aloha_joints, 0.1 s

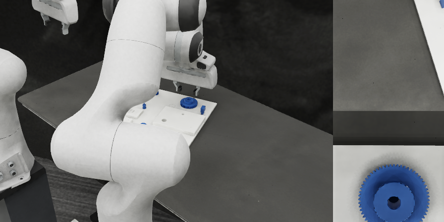R joints 29 42 -2 -98 2 141 55, 592 65 78, 1 0 -100, 29 -96 0, 49. L joints 10 -31 13 -154 10 121 62, 324 400 305, -5 1 -100, -2 -100 -1, 78. Camera -382 -705 840, 62 55 -57, 66 -75 0
[0.178, -0.547, 0.235, -2.687, 0.175, 2.109, 1.089, 1.00, 0.513, 0.733, -0.031, -1.714, 0.030, 2.453, 0.966, 0.63]

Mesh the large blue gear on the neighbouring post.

[0.178, -0.547, 0.235, -2.687, 0.175, 2.109, 1.089, 1.00, 0.504, 0.820, -0.028, -1.610, 0.032, 2.427, 0.956, 0.64]
